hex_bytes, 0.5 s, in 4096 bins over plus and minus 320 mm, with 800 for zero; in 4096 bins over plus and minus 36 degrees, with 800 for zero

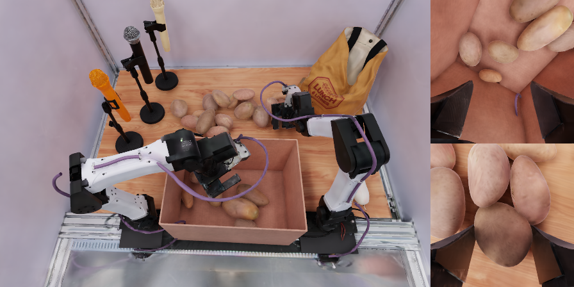R 231 919 604, -21 68 71, 97 6 23, 81. L -53 756 286, 28 95 17, 48 2 -87, 89. Camera 947, -5 88 48, 100 5 0

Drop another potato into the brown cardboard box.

8377F67CA80080080093D89A7AE69087F8D773C215
